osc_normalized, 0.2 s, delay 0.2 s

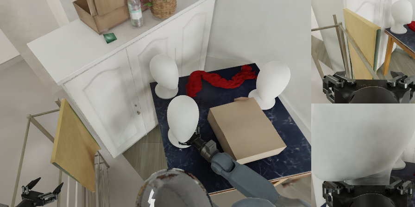R 519 -148 98, 87 45 -20, 46 -89 0, 100. L 302 457 275, 76 -30 -57, -38 -93 -2, 103. Camera -8 8 1117, 58 -4 -82, -17 -98 -8

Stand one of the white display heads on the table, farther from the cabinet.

[0.000, 0.001, -0.004, 0.000, 0.000, 0.000, -0.14, 0.000, 0.000, 0.000, 0.000, 0.000, 0.000, -1.00]
